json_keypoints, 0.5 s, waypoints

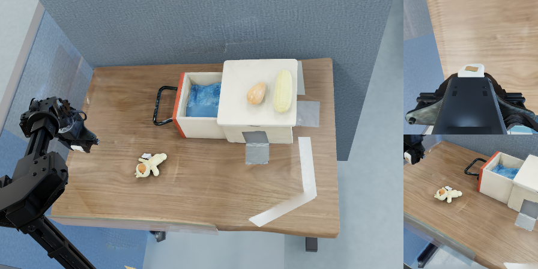R 306 217 78, 1 16 -99, -6 -99 -16, 31. Camera 12 -250 767, 42 26 -87, 15 -97 -21
{"arm": {"points": [305.4, 197.9, 196.2, 307.6, 241.6, 81.6, 304.6, 191.6, 73.7]}}

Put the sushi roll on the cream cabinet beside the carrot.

{"arm": {"points": [342.4, 59.2, 236.8, 370.6, 89.0, 121.9, 340.5, 57.0, 114.8]}}
